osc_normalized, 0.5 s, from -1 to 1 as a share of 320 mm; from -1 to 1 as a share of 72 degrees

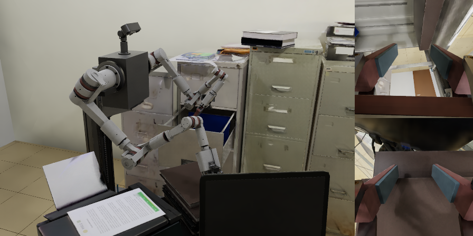R 662 -481 250, 40 -37 -84, -69 -73 0, 55. L 326 308 290, -55 -10 -83, -2 -99 14, 55. Camera 902 -1615 1007, -32 88 -34, 94 34 0

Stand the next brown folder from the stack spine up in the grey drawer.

[-0.026, 0.024, 0.075, 0.000, 0.000, -0.001, -0.42, 0.000, 0.000, 0.000, 0.000, 0.000, 0.000, -0.45]
